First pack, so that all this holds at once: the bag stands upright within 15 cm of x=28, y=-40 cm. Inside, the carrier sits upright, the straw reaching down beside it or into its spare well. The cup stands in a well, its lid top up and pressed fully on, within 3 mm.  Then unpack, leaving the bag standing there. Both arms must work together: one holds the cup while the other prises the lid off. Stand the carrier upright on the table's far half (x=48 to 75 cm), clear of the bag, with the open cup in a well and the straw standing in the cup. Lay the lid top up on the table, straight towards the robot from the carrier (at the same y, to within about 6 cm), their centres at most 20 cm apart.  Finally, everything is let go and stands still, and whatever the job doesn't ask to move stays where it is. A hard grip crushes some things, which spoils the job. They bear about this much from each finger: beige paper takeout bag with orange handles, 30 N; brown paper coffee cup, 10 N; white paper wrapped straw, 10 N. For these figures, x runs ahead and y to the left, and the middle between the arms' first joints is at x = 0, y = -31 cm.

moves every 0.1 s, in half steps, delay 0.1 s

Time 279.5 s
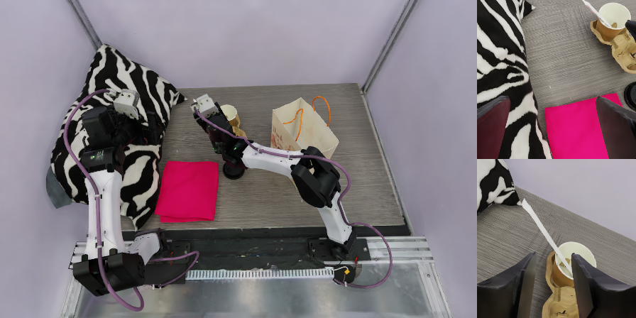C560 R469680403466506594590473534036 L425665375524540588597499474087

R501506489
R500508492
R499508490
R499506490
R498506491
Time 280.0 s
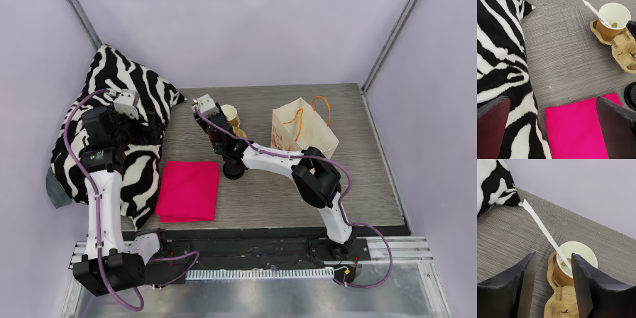C560 R469680403466506594591475534036 L425665375524540588597499474087

R499502496
R500498497
hold
hold
hold
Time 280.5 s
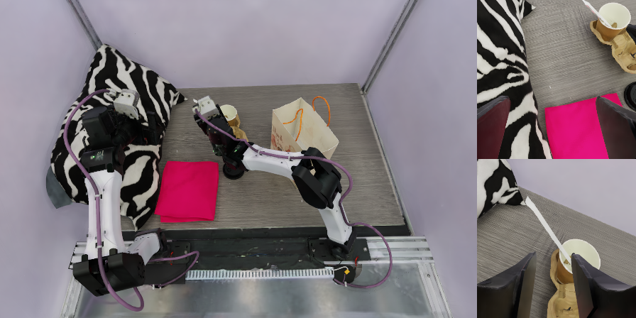C560 R469680402466506594591476534036 L425665375524540588597499474087

hold
hold
hold
hold
hold
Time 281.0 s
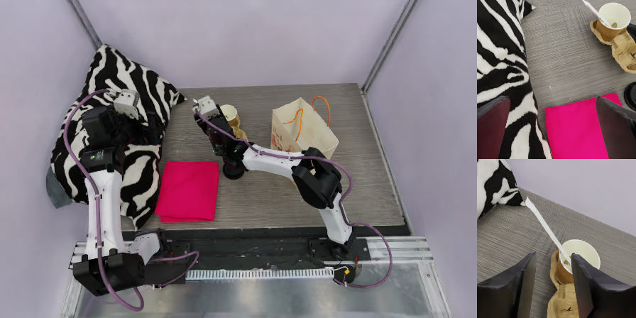C560 R469680402466505594591476534036 L425665375524540588597499474087

hold
hold
hold
hold
hold
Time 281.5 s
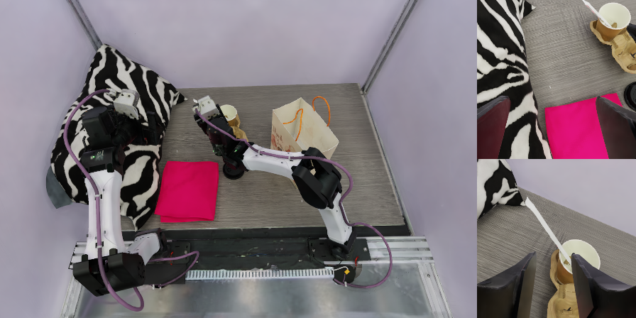C560 R469680402466505594591476534036 L425665375524540588597499474087

hold
hold
hold
hold
hold
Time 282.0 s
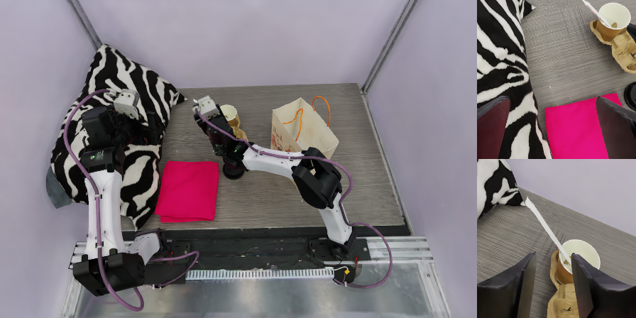C560 R469680402466505594591476534036 L425665375524540588597499474087

done
